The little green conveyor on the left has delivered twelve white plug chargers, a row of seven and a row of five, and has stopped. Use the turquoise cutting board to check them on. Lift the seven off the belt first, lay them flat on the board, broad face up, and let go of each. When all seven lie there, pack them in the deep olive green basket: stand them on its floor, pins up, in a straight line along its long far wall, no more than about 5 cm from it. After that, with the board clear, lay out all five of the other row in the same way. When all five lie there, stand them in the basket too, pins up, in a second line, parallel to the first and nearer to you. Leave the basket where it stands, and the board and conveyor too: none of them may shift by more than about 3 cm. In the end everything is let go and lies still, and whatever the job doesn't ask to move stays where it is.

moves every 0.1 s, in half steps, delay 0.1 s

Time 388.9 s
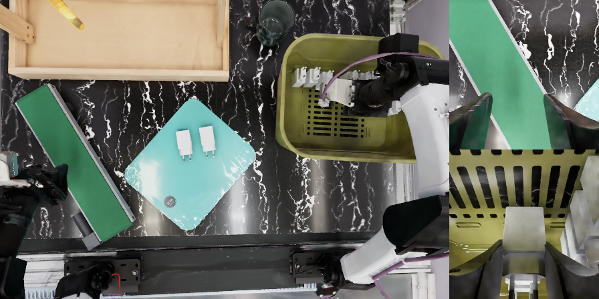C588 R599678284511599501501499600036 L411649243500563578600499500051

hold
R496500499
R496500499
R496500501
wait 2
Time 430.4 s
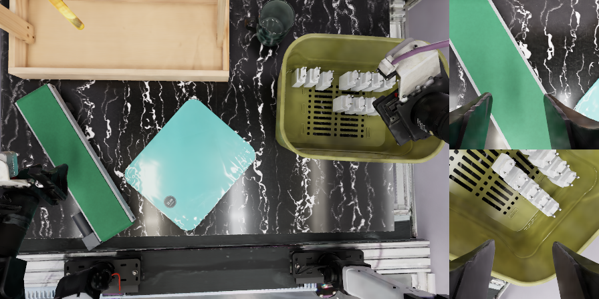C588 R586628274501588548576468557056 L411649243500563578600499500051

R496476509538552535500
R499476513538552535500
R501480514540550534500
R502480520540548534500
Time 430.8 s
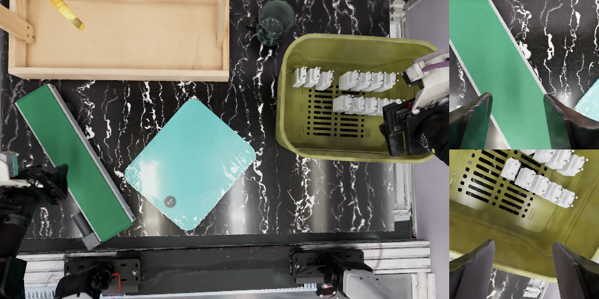C588 R586626269501582557590474534056 L411649243500563578600499500051

R505482521540544532500
R505478530537536527500
R505476532537534527500
R505478530535534527500
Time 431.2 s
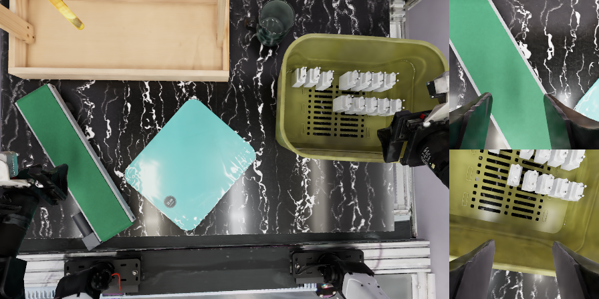C588 R586627267503575566597483515056 L411649243500563578600499500051

R506480529532530524500
R506478529529528522500
R509474531531526520500
R507478531526520515500
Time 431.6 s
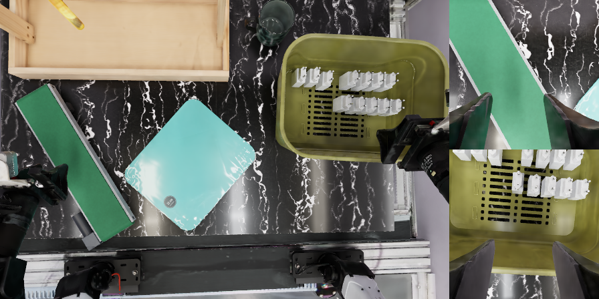C588 R587627265504570571600492502056 L411649243500563578600499500051

R507478531521514510500
R506476536518508506500
R508480535517506504500
R507480533515506503500
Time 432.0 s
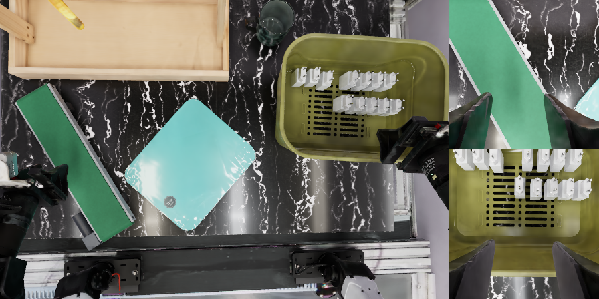C588 R587626265505568573600496497056 L411649243500563578600499500051

R507482533515506501500
R506484529513504501500
R505488523510502500500
R504494518
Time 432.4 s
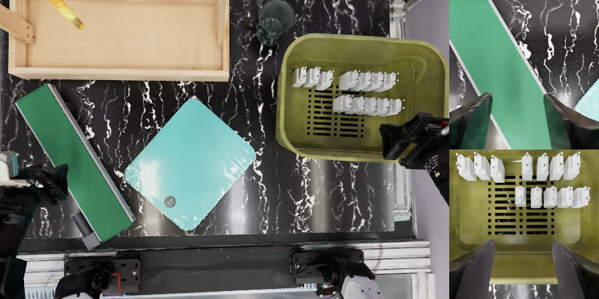C588 R587624268505564577600497495056 L411649243500563578600499500051

R502500510
R501506504
R502506500
R502504498
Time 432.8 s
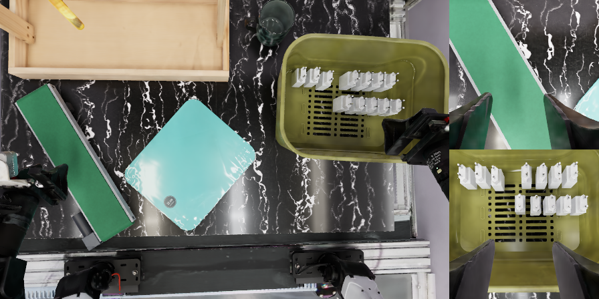C588 R588623270506563578600497495056 L411649243500563578600499500051

R502504498
R502504498
R502502498
hold
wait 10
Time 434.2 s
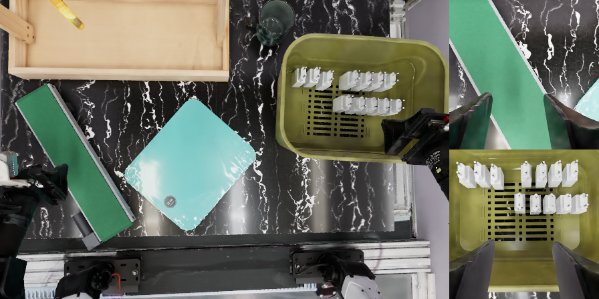C588 R588624269506563577600497495056 L411649243500563578600499500051

hold
hold
hold
hold
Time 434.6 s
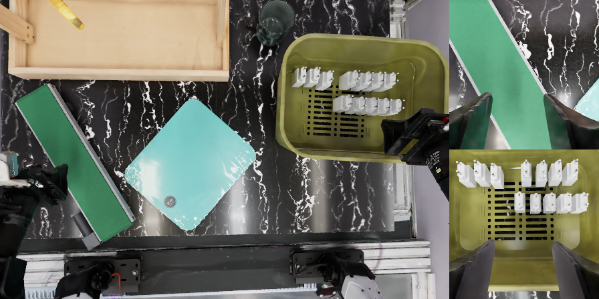C588 R588624269506564577600497495056 L411649243500563578600499500051

done
